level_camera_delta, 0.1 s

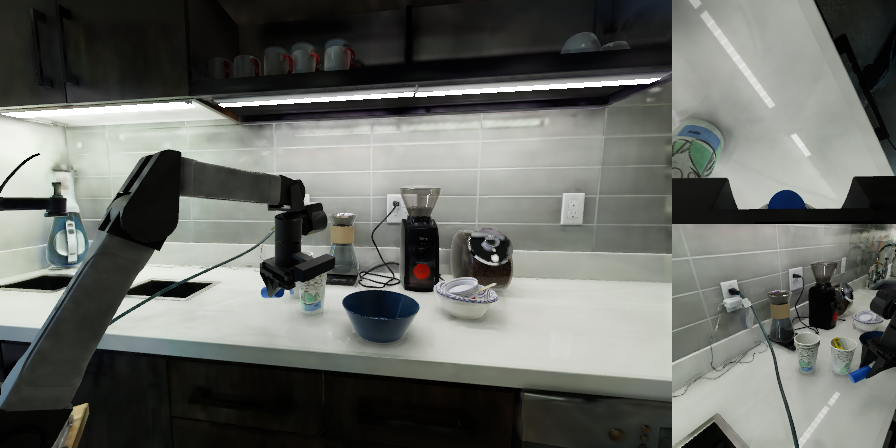R -147 225 632, -7 98 20, -65 10 -75, 27. Camera 315, 0 11 99, 100 1 0

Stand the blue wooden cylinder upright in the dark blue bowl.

R520464489492493474495
